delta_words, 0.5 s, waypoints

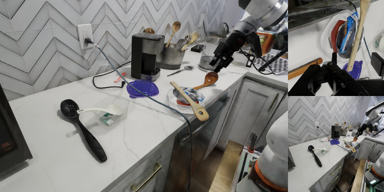R 336 278 721, -56 76 -32, -63 -64 -43, 60. Camera 462, 3 53 85, 100 -5 0

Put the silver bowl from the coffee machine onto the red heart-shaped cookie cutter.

R right 6 near 6 tipnear 1 tipright 2 open 27
